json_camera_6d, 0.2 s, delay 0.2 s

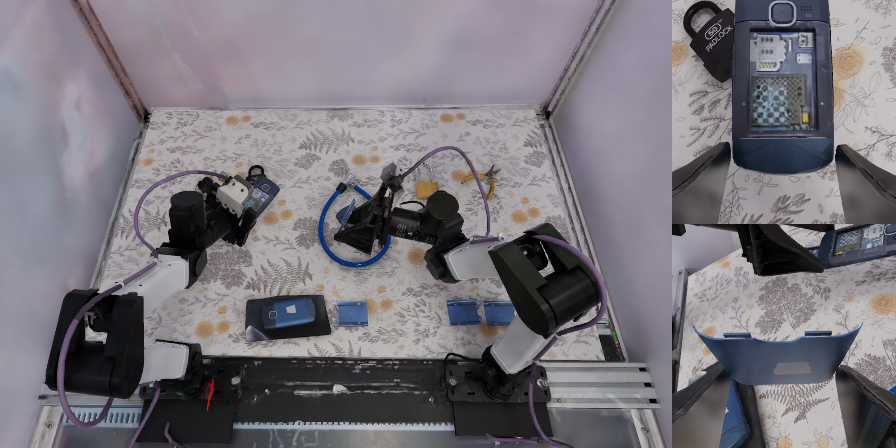R 17 3 898, -97 -21 11, 22 -57 79, 58. L -209 -25 1001, 45 -47 76, 81 57 -12, 57. Camera 950, -2 -50 -86
{"right": {"position": [0.017, 0.003, 0.898], "rotation": [0.104, -0.793, -0.600, 0.218, -0.571, 0.792], "gripper": 0.058}, "left": {"position": [-0.209, -0.025, 1.001], "rotation": [0.380, -0.670, -0.637, 0.810, 0.574, -0.120], "gripper": 0.057}}

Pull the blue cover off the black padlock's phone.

{"right": {"position": [0.015, 0.018, 0.886], "rotation": [-0.029, -0.513, -0.858, 0.004, -0.858, 0.513], "gripper": 0.016}, "left": {"position": [-0.223, 0.029, 1.052], "rotation": [0.150, -0.864, -0.481, 0.934, 0.283, -0.218], "gripper": 0.016}}
